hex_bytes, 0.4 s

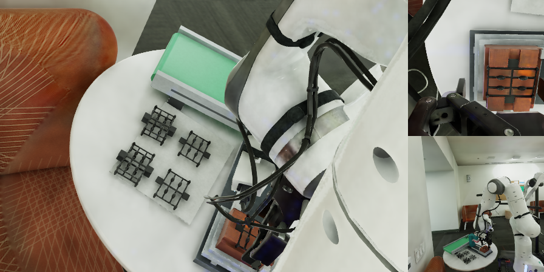R 353 624 422, -2 100 0, 31 1 95, 86. Camera 702, 30 69 66, 92 -40 0

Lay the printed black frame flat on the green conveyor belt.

7FC80288D80B7F57FF080
